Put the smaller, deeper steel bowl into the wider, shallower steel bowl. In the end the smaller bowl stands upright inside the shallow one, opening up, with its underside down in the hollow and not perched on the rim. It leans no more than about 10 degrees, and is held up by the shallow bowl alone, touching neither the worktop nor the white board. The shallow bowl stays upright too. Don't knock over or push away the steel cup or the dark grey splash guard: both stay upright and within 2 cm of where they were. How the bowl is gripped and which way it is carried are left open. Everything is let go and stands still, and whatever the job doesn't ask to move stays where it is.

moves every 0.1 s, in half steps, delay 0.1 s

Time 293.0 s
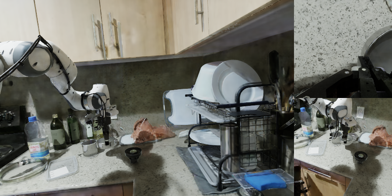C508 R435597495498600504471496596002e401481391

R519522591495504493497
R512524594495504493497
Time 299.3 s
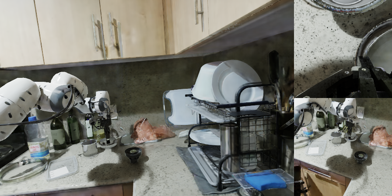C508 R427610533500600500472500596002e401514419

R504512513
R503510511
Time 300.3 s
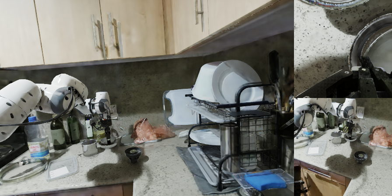C508 R427611535501600502473498596003e401516420

R501502494
R501502494
R501502494
R500502496
R500502496
R500500496498500499540
R500498496498500499540
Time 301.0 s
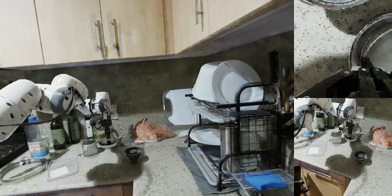C508 R427611535501600502473499596004e401516420

R500496496500500500540
R497486501502500501540
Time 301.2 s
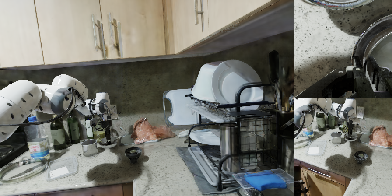C508 R427613534502600501473500596020e401516420

R497468501502500501540
R497448501502500501540
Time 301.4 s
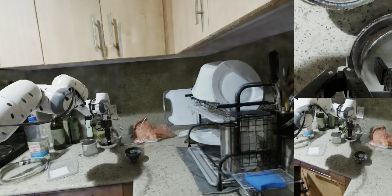C508 R427613534502600500473500596039e401516420

R499416502502500501540
R497386501502500501533
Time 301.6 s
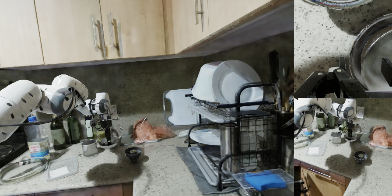C508 R428612534502600500473500596059e401516420

R495370502502498501523
R491366500504498502514
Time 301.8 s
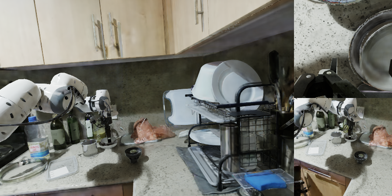C508 R428606535502600500473501596078e401515420

R489398499
R488434498
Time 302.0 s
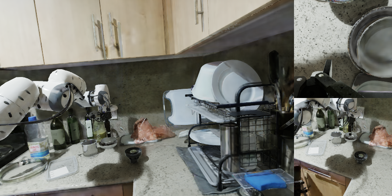C508 R429598535504600500473501596087e400512419

R486462497502498505500
R485476499502498505500
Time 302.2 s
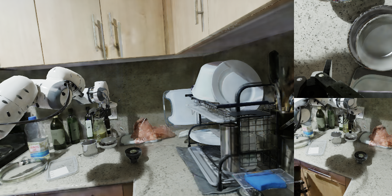C508 R429594535504600500474501596087e400511418

R485480499502498505500
R487482500502498505500
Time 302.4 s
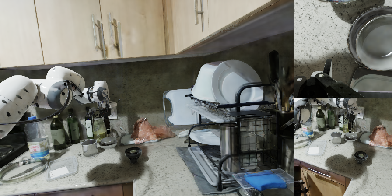C508 R428593535504600500474501596087e400510418

R492486498
R496492498
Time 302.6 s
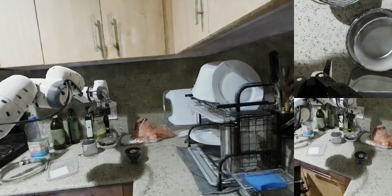C508 R427592535502600501473500596087e399510418

hold
R502502496
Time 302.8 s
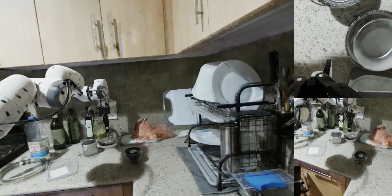C508 R427591535502600501473499596087e399509417

R502504496
R502504496
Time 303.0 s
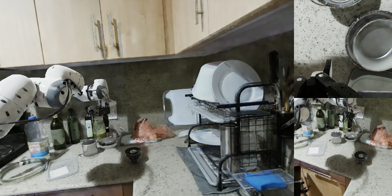C508 R427591535502600501473499596087e399509417

hold
hold
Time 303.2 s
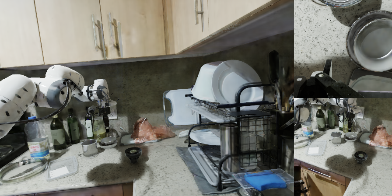C508 R427591534502600501473500596087e399509417

hold
hold
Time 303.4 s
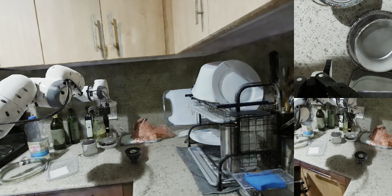C508 R427591534501600501473500596087e400509417

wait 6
R501502503
hold
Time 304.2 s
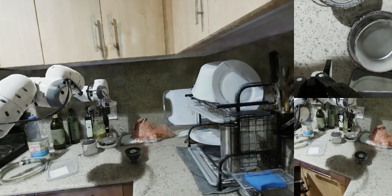C508 R427591534501600501473500596087e400509417

hold
hold
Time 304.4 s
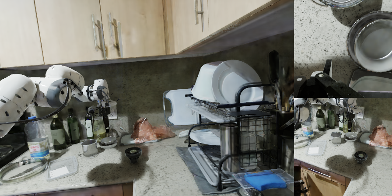C508 R427591534501600501473499596087e400509417

hold
